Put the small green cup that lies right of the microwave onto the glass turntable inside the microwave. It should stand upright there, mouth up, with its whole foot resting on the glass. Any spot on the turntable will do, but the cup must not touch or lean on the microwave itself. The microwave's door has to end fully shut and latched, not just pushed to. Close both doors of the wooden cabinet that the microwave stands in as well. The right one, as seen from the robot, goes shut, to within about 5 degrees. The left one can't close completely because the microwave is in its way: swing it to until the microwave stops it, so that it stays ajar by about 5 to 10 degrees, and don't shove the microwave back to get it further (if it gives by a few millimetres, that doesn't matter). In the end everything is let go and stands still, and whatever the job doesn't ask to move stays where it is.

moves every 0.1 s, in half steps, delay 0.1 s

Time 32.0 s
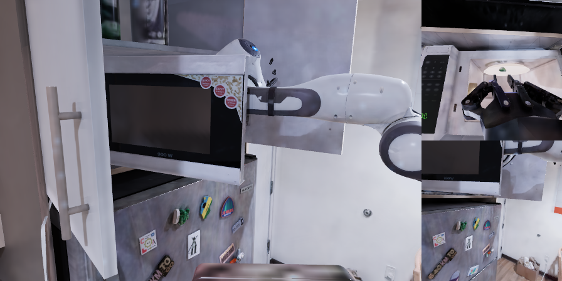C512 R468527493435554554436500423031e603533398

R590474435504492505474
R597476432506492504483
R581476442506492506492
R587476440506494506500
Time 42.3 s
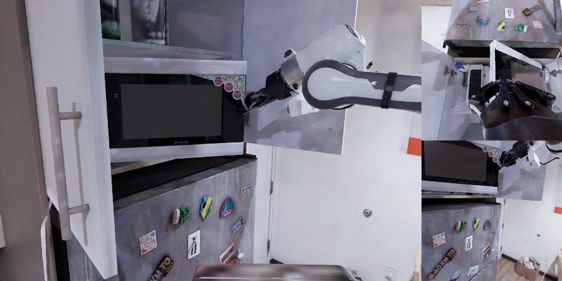C512 R521525471436554555435500424000e643533360

R440498584503492503500
R438498583501492504500
R433498583501492504500
R427498583503492501500
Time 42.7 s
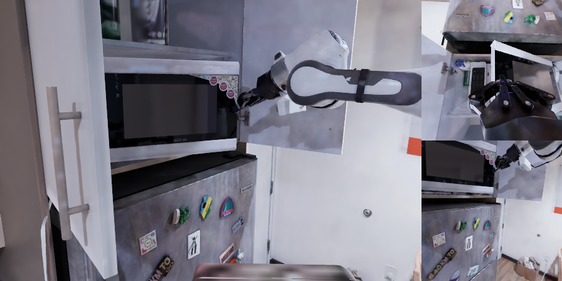C512 R517525485435553554436500423000e637530369

R424498579503492501500
R419496577503492501500
R415496578503492503500
R422496563503494503500
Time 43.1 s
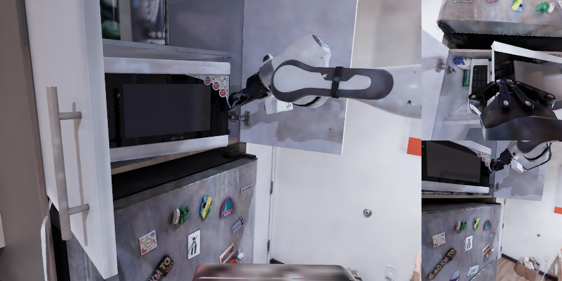C512 R510525497434553553437500422000e629528379

R418496562503494503500
R414494562503494503500
R425494545503494503500
R424494543503494503500
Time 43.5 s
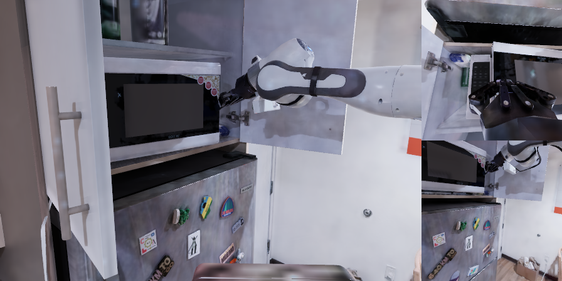C512 R503525507433552553437499422000e620528389

R427494538503494501500
R438494528503494501500
R440496523503494501500
R443498518502494499500
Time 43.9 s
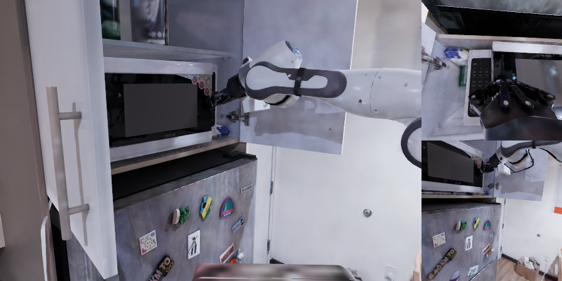C512 R497525514432551553438499422000e614530395

R448498514502494499500
R452498508502494499500
R453498506
R452498508
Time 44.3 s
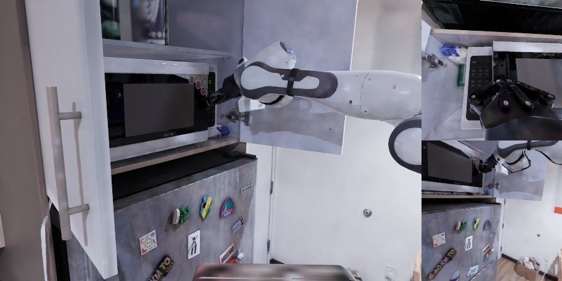C512 R494525517432551553438499421000e610531399

R448498510
R446498510
R445498513
R448498510
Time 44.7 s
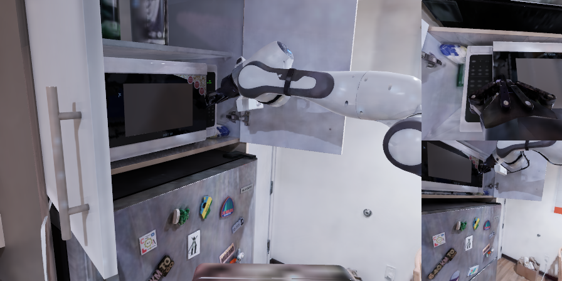C512 R492525519432551553439499421000e609532400

R453500506
R458500500
R463500496
R465500495
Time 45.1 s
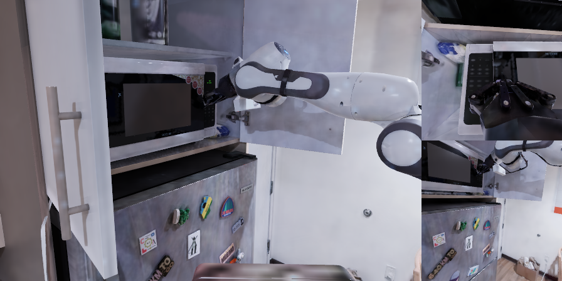C512 R490525521432551553439500421000e607533402

R466500493
R468500492
R473500490
R500500500500500500500
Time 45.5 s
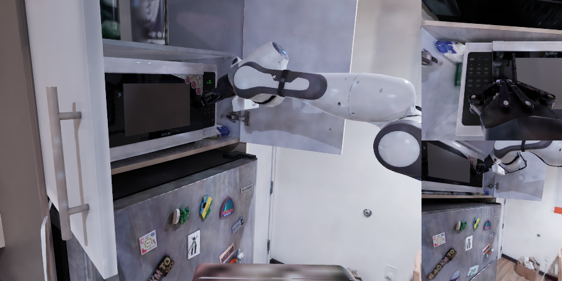C512 R489525521432551553439500421000e606533403

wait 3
R522490484
R546478467501502502500
R568468453
R570472452501502502500
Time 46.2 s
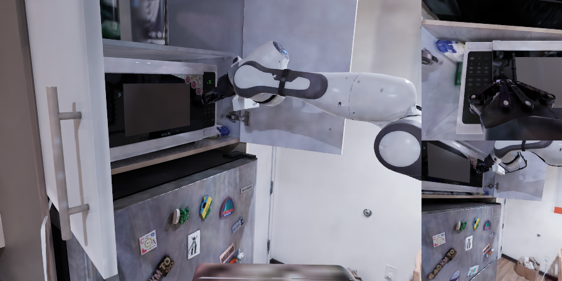C512 R490523520431550553439500421000e607533402

R586478443501502502500
R596486435
R607488429500502500500
R593496438
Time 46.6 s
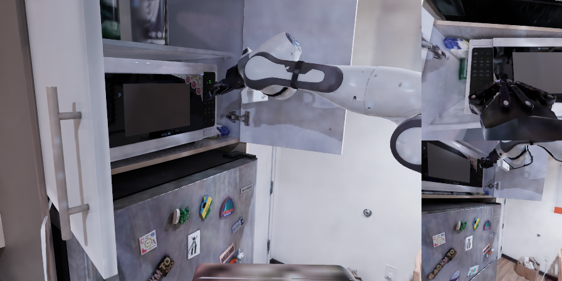C512 R497516516431547554438500421000e612531397

R597500439
R604506440499502498500
R613506442499504498500
R597512449
